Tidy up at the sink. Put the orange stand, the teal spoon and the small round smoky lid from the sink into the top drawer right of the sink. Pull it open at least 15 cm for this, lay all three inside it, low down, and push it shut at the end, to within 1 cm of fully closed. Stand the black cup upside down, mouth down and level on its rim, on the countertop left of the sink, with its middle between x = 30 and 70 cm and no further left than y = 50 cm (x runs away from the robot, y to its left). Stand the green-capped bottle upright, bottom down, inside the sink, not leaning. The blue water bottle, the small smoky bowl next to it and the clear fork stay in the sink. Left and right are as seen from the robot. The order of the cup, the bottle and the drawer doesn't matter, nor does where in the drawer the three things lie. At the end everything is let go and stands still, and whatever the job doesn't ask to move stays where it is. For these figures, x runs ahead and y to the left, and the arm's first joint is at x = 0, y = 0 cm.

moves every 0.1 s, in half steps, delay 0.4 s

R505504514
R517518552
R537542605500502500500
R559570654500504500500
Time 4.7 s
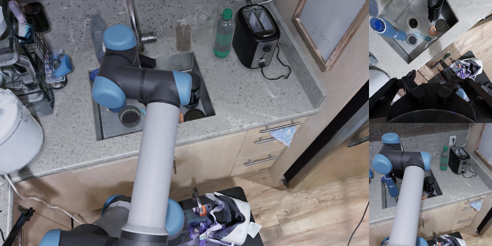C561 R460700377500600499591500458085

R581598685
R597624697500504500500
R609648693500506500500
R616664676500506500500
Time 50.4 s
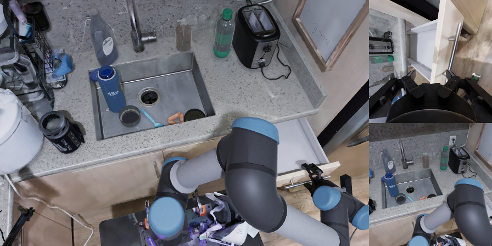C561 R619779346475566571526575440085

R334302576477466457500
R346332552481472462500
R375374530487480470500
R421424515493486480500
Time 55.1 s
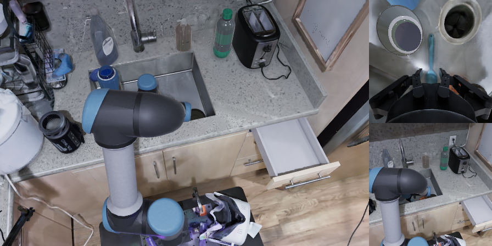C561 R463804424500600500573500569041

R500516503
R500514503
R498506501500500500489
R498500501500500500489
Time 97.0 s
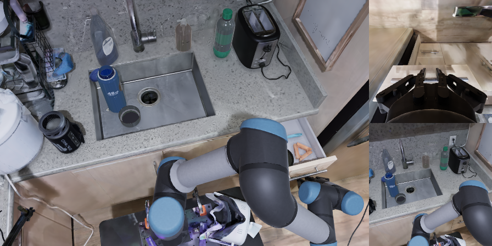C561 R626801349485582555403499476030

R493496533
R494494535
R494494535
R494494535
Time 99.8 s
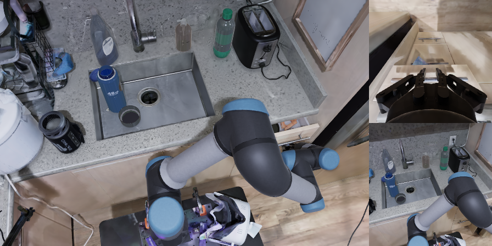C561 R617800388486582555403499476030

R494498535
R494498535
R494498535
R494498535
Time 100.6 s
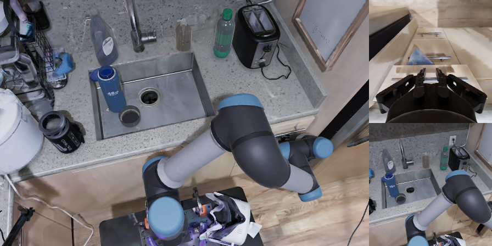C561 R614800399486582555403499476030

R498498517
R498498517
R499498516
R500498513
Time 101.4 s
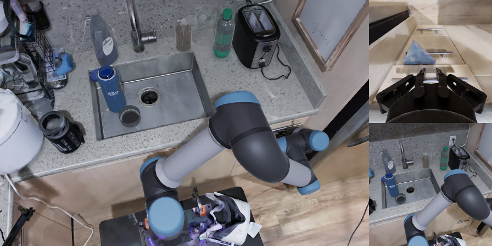C561 R612800405486582555403499476030

R505470486502500499521
R506468485500500500511
R500500500500500500510
R500500500
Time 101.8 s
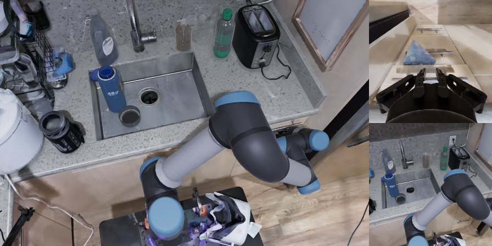C561 R612800406486582555403499476030

R496518505
hold
R501498502500500500479
R501498502500500500479
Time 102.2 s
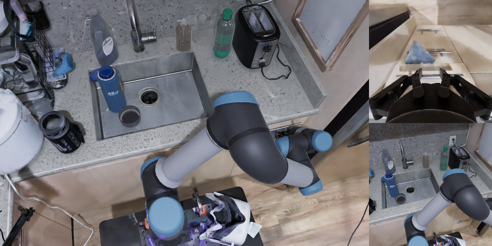C561 R613798404485582555403499476051

R503488498500500500490
R504482492500500500505
R504474489500500500521
R506474488500500500512
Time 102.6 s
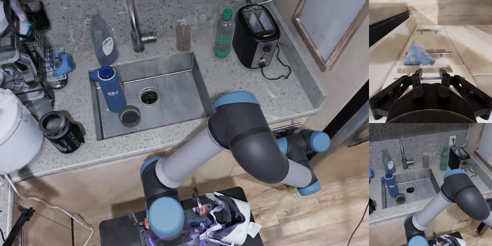C561 R612799404485582555403499476043

R507472490500500500521
R507472490500500500511
R507472490500500500521
R507472490502500499512
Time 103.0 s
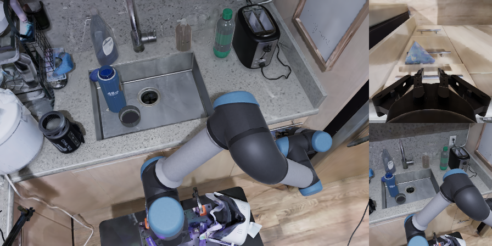C561 R613796403485582555403498476045

R507480492500500497511
R505488496
R502494499
R503496500
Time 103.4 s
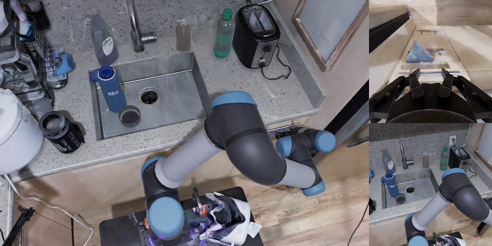C561 R613793401484582555403498476062

R503496500
hold
hold
hold
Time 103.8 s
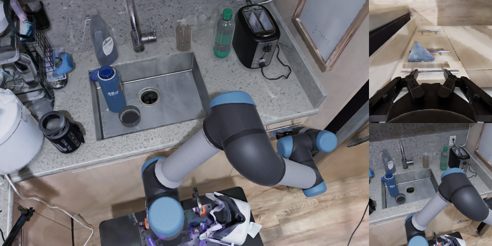C561 R614791400485582555403499476073

R498482501500496497500
R490440503505488486500
R476384508510476470500
R459338509514464456500
R442316509514458449500
R426316506513456448500
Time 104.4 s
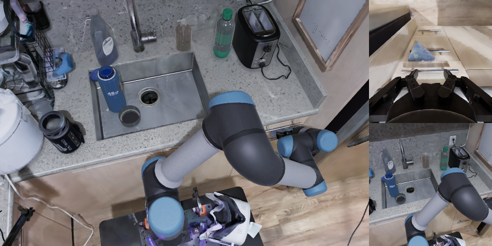C561 R614789400486582555403500475073

R422334504512460450500
R430370501508466458500
R450418500507478472500
R476466501503490488500
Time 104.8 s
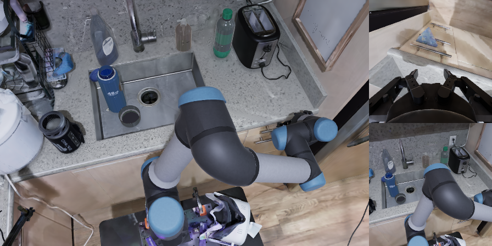C561 R608764401494580559412524458073

R491494502
hold
hold
hold
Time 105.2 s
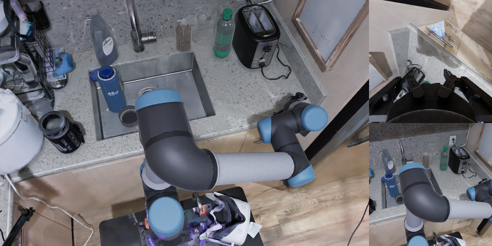C561 R595738402502577564434549443073

R499500506499496498500
R499496521497488490500
R496490544494474479500
R491484570493462468500
R485476592490450457500
R478470613491442449500
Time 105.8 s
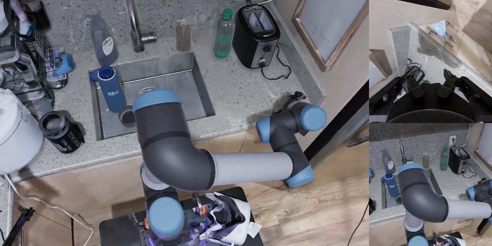C561 R594737402502577564436550442073

R469464631491434442500
R457460646492428436500
R443454656492424433500
R430450662492422430500
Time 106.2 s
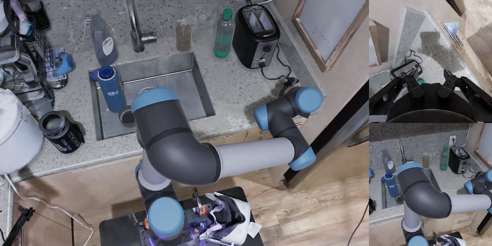C561 R592734415503579561464558427073

R418444666494422432500
R405444663495426431500
R396444654498430434500
R389446642500436437500
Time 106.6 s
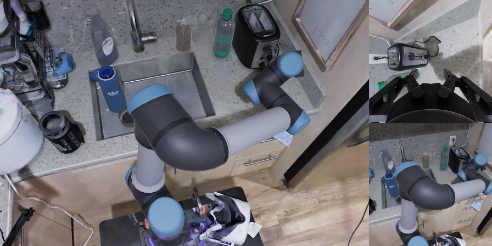C561 R583726442508580559524556421073

R390448626499442443500
R396454607500450450500
R410462586500460460500
R430472563501470472500
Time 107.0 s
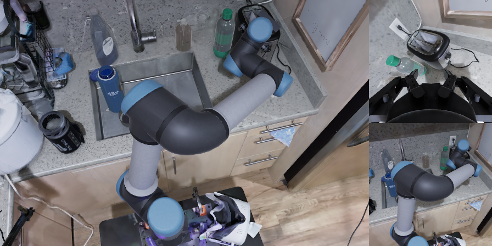C561 R566715471514577563576532444073

R456482541501482482500
R482494519501492492500
R496500505
hold
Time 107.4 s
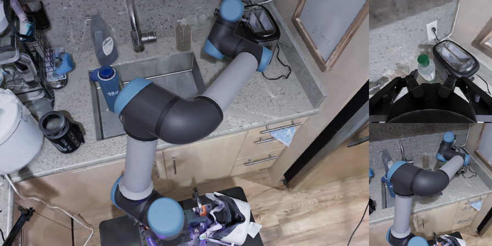C561 R547707489516572567595506471073

hold
hold
hold
R503506510499500498495
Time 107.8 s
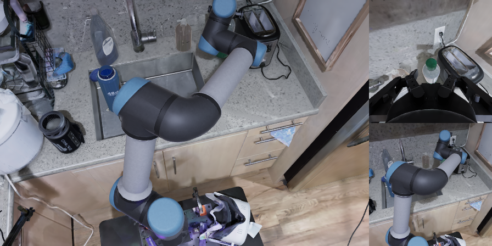C561 R543705492517571569597500476073

R506510518499500498495
R507514525
R507514525
R507516525
R505516524
R504518522
R504518522
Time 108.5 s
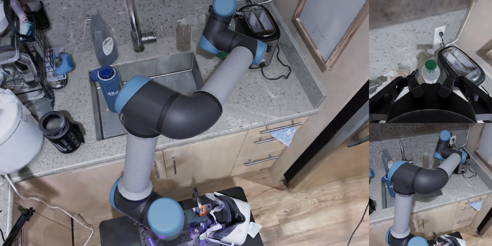C561 R544707495517571568597500476068

R506520521
R505518519
R502512513
R501510512
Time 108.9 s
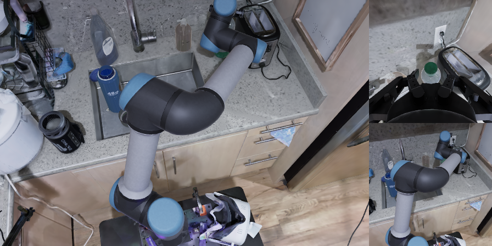C561 R545710499517571568597500476068

R501510512
R500508510500500500487
R499502506500500500487
R500498503500500500460
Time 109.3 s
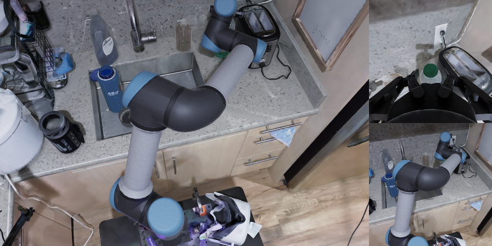C561 R546713502517571568597500476068

R500498503500500500460
R498500501500500500460
R498502501500500500460
R500500500500500500460
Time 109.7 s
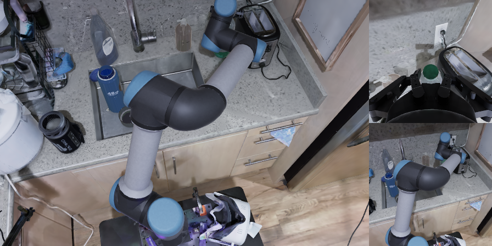C561 R547714503517571568597500476056

R500500500500500500460
R500492500
R500482500
R500472500
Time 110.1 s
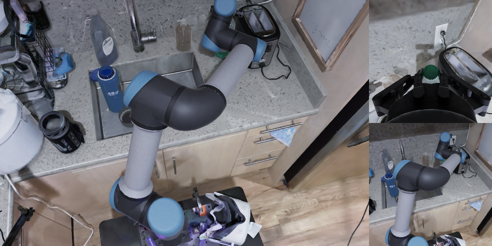C561 R547713504517571569597500476040

R500468500
R500464500
R499464498
R499472498
R499482498
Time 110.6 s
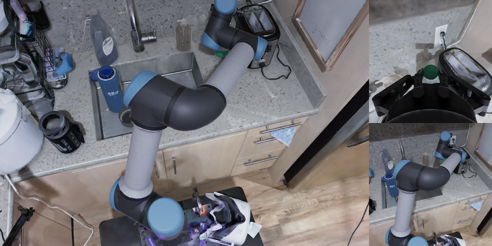C561 R547711504517571568597500476040

R499488498
R499488498
R499488498
R499492498
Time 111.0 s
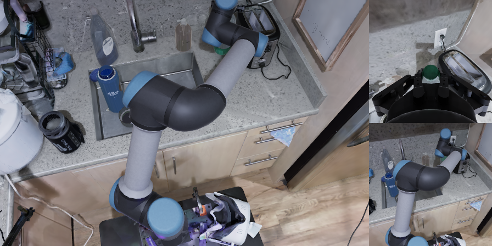C561 R547708504517571568597500476040

R500496500
hold
hold
hold
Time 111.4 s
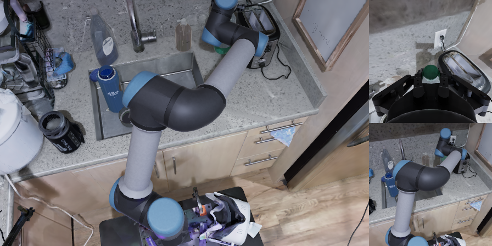C561 R547707504517571568597500476040

hold
R477500490501504504490
R419498466503510510490
R352498431505518519490
R314500405507524522490
R326506396507524522490
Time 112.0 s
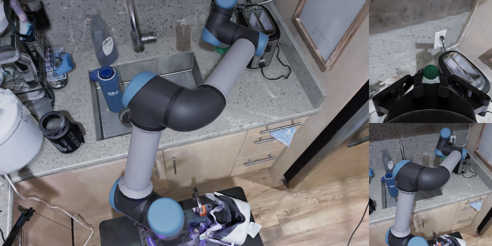C561 R546706504517571569597500476040

R378506419505516516490
R444504460503508508490
R486502491
hold
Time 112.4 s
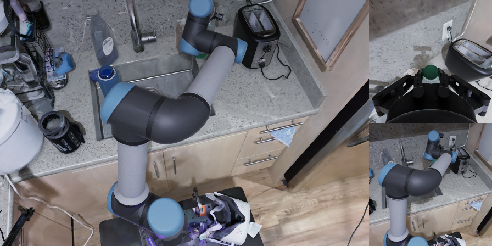C561 R521706491517571569593512465040

R500504500
R500504500
R500504500
hold
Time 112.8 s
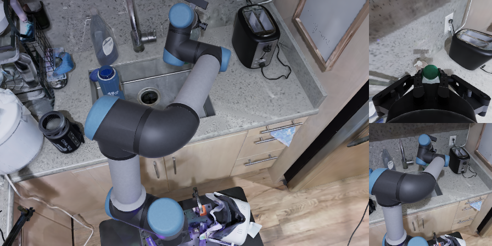C561 R510707483517570569590517460040

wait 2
R495522496499494498490
R481570485497482492490
R461630465495466486490
R444668442495456481490
R435672424497452480490
R438644422498458481490
R457596440498470487490
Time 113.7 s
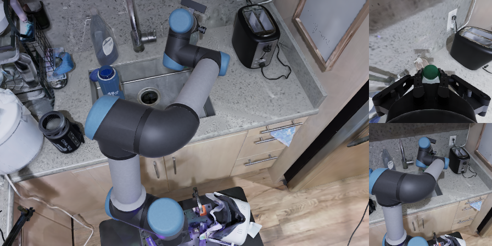C561 R507714482515570569593514466040

R479542473500486493490
R495510494
hold
hold
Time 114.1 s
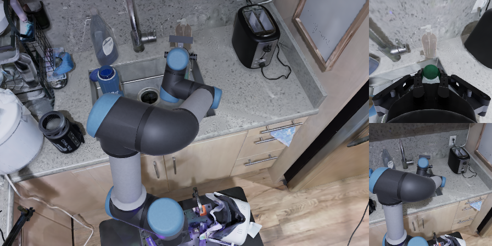C561 R496743469504571571600502493040

hold
hold
R501512502
R501522502
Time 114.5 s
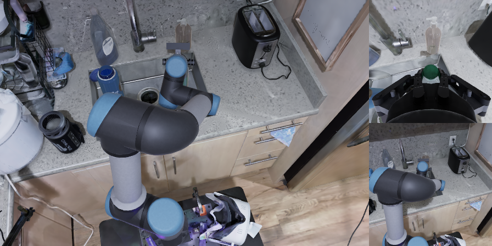C561 R494746467502571571600500497040

R500528500
R500526500
R500520500
R500516500
R500508500
R500506500
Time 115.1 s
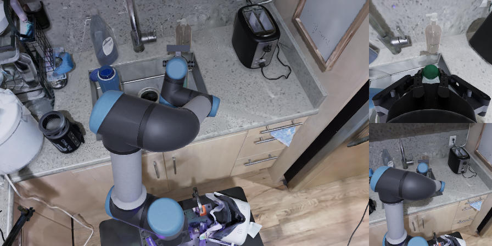C561 R495749467502571571600500497040

R500502500500500500533
R500500500500500500533
R500500500500500500533
R500500500500500500526
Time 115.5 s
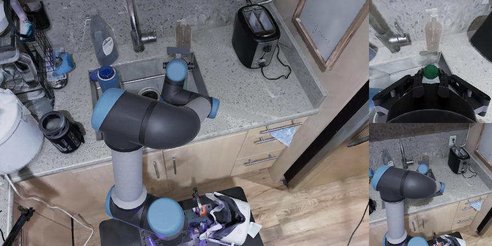C561 R495752467502571571600500497040

R500498500500500500513
hold
R501492492
R499482483
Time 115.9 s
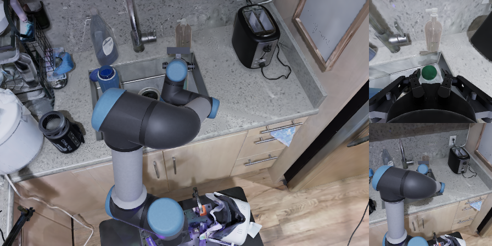C561 R495752467502571571600500497059

R500476477500500500506
R499476478500500500506
R500476480500500500506
R498474481
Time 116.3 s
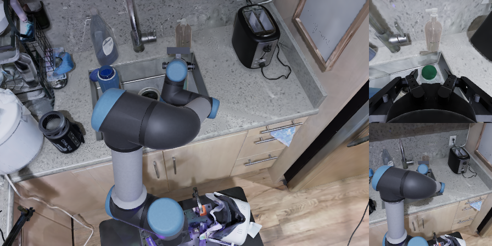C561 R495752467502571571600500497072

R499472483
R501472484
R500472487
R500470487
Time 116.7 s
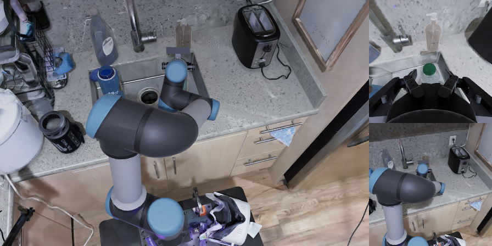C561 R494747462503571571600500497078

R499470488500500500507
R500468487500500500507
R499468488500500500507
R500468490
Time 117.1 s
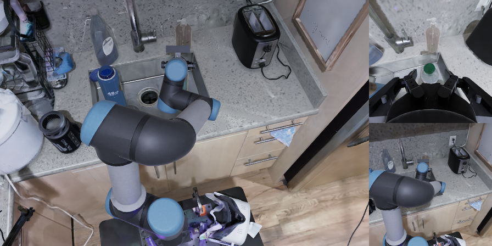C561 R494743460503571571600500497078

R500468490
R503466490
R501476494
R502486499
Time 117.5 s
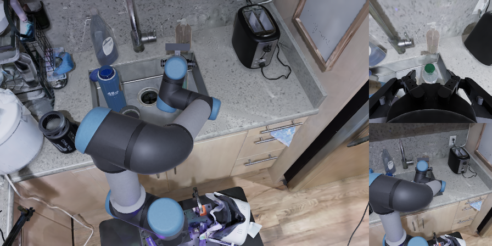C561 R494738458502571570600500497085

R500496500
R500496500
R500496500
R500496500
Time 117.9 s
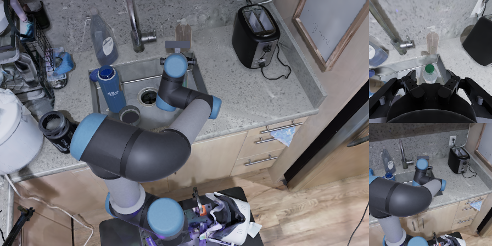C561 R494733456502571570600500497085

hold
hold
hold
hold
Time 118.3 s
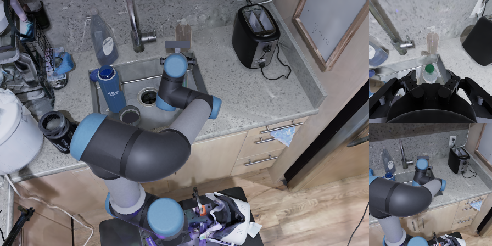C561 R494733456502571570600500497085

hold
hold
hold
hold
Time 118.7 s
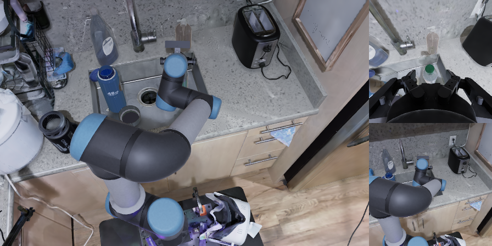C561 R494733456503571571600500497085

hold
hold
hold
hold
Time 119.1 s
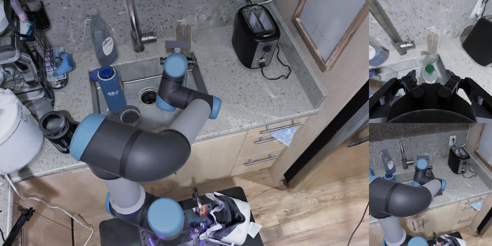C561 R494733456503571571600500497085

done
